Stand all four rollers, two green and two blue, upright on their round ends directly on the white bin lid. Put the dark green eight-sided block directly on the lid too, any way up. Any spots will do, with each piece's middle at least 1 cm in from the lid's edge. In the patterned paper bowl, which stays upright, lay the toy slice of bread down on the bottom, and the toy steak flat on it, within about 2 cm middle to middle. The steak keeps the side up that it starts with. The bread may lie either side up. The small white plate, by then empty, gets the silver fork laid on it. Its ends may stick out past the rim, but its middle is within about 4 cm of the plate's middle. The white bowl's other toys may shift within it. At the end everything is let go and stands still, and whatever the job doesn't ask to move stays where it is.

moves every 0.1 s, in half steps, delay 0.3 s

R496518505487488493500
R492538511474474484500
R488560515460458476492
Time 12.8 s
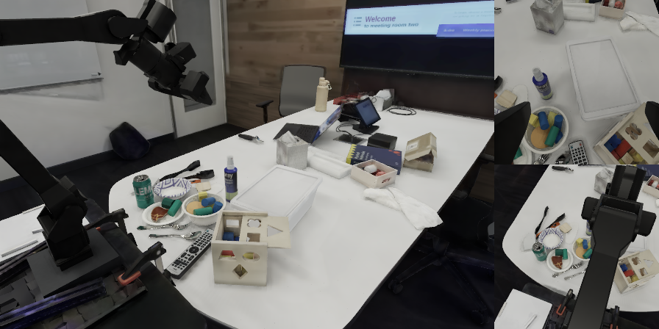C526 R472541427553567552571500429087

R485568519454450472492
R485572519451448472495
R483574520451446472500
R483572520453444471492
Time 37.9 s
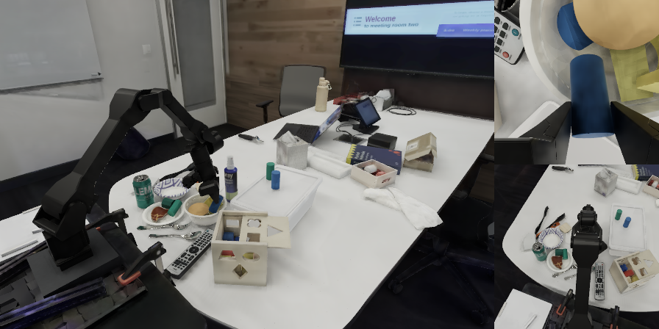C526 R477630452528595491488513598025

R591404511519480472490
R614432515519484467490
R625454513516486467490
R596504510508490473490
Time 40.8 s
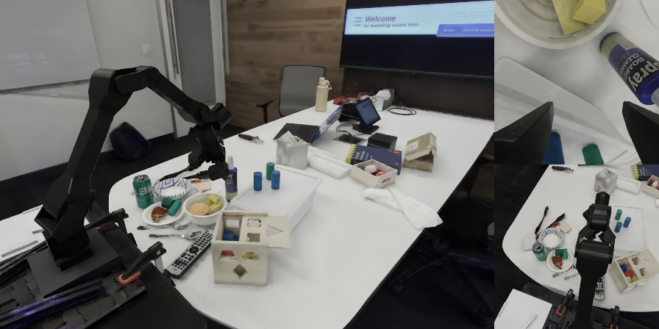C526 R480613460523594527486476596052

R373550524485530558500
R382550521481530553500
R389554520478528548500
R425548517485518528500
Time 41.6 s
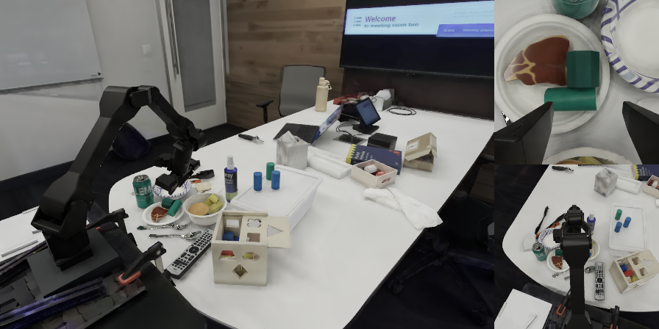C526 R436632468468594513535499594052

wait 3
R489524506
R479548511
R475558513
R478556509
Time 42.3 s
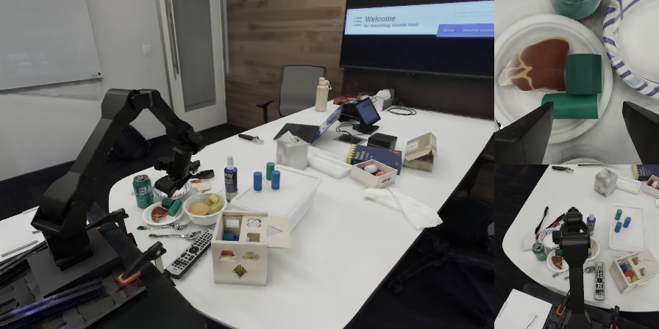C526 R435635468468594513535499594052

R486542507
R489532506
R496514505
R499504503
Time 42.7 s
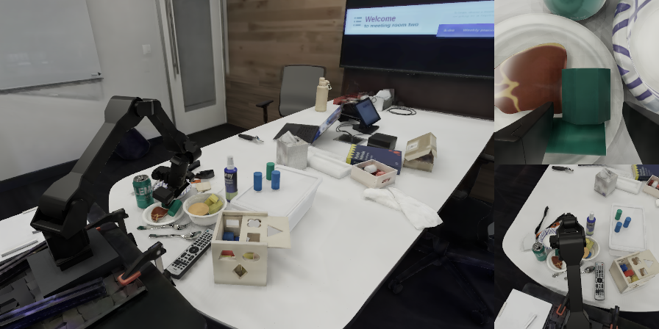C526 R430646470468594513535499594052

R500500500502500499468
R500500500502500499468
R500502500500500500483
R500500500500500500487
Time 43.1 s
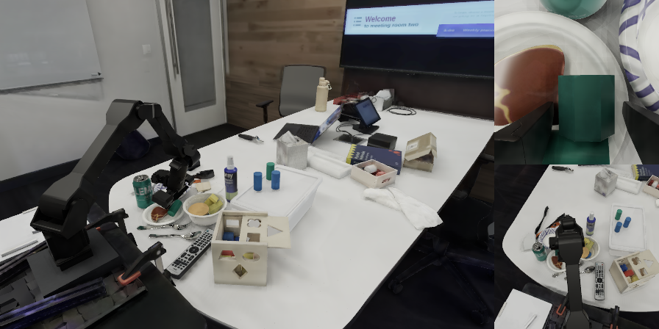C526 R429649471468594513535499594052

R500500500500500500487
R500500500500500500487
hold
hold
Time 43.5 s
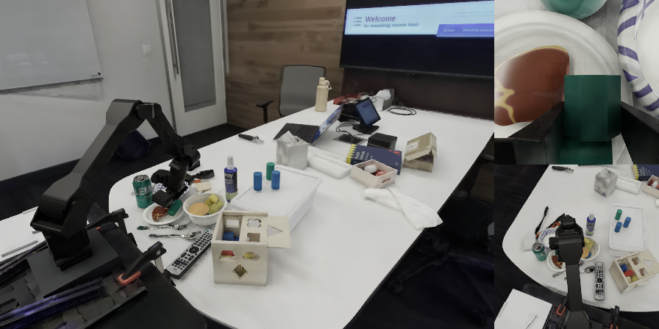C526 R429649471468594513535499594034

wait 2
R495472496
R491444491500502500490
R508416473500516500490
R529404460497528499490
R544398450497534499490
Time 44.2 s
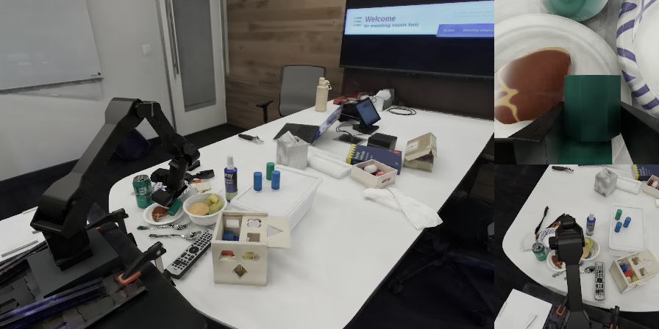C526 R429645471468594514536498593034

R550398449497536499490
R553400445497540499490
R560402446497544499490
R573414446499548498490
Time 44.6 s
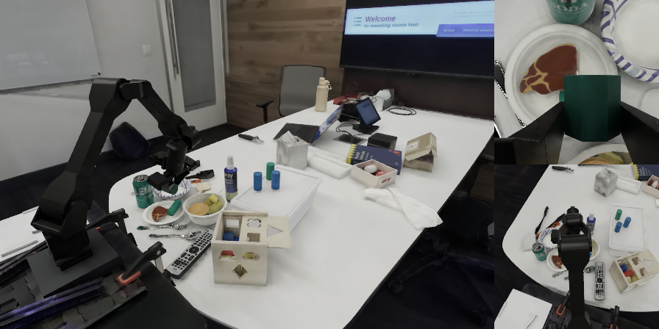C526 R435626463472594518552499585034

R586426448500550500490
R603446450498552501490
R611460453498554501490
R617472456500554500490
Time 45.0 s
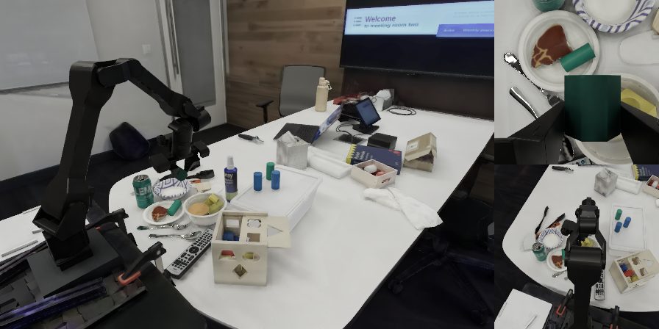C526 R448607454480595525576499565034

R620478457500554500490
R621486463500552500490
R623492467500550500490
R626508481500544500490
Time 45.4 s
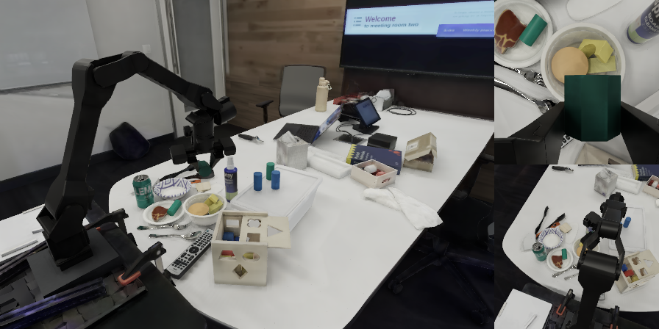C526 R471600445490595530595500533034

R625520493501540502490
R620536505503536501490
R617542511502534499490
R583558511502524499490
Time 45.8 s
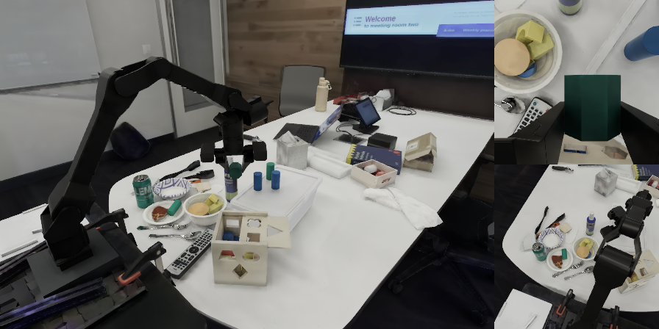C526 R495600440501595531600499500034

R549568508500514500490
R520564503
R508550503
R500528500
